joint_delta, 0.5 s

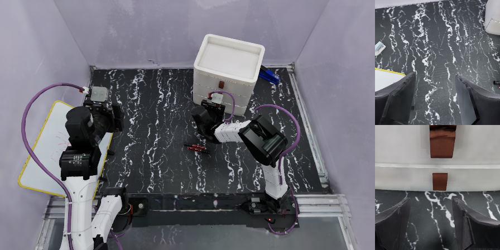R joints 43 117 62 22 59 29, 432 -90 62, 90 -33 -27, -34 -94 1, 54. L joints 1 42 63 -39 9 3, 251 286 323, 94 -14 -31, -14 -99 0, 54. Camera -178 32 975, 50 0 -87, -1 -100 -1

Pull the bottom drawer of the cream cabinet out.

R469528504529474476499 L500500500500500500501
